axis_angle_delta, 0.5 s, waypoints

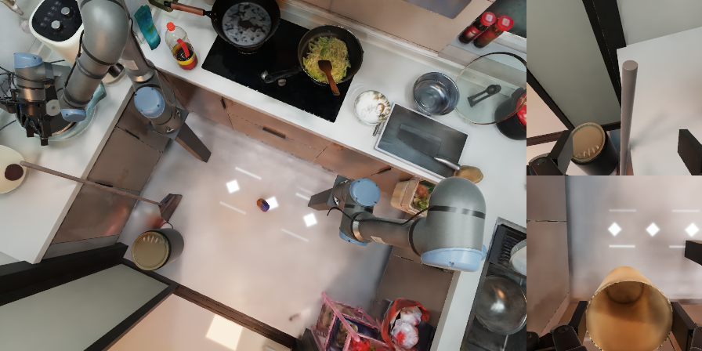R -58 -899 791, 0 0 -100, 0 100 0, 69. L -335 788 1072, -84 -7 -54, 6 97 -23, 87. Camera -243 -147 2030, 14 6 -99, 40 -92 0

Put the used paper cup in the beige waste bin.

right position: 17.4 0.1 2.5; rotation: -0.49 -0.53 -0.69 0.1; gripper: 2.8
left position: 0.0 0.0 0.0; rotation: 0.98 -0.20 0.08 0.1; gripper: 8.8
